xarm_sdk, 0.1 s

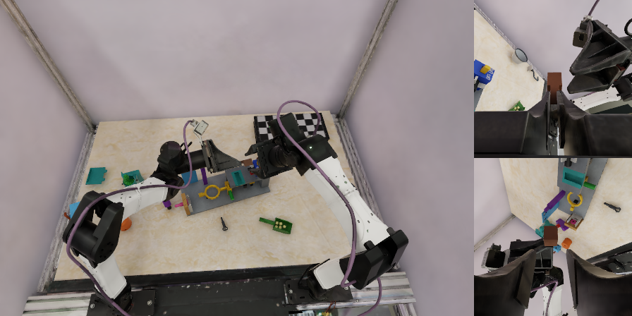R 315 -117 306, 50 29 -81, -80 -21 -57, 46. L 334 -69 280, 18 -98 9, -57 -3 82, 12. Camera -131 -43 983, 56 -3 -83, -6 -100 0
right.set_servo_cartesian([314.7, -117.0, 306.1, -145.2, 7.1, -70.1])
right.set_gripper_position(431)
left.set_servo_cartesian([334.3, -69.3, 279.7, 83.5, -34.6, 14.0])
left.set_gripper_position(109)

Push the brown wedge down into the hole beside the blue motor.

right.set_servo_cartesian([313.4, -113.0, 300.7, -140.3, 3.1, -60.3])
right.set_gripper_position(474)
left.set_servo_cartesian([334.3, -69.3, 279.7, 83.5, -34.6, 13.8])
left.set_gripper_position(0)
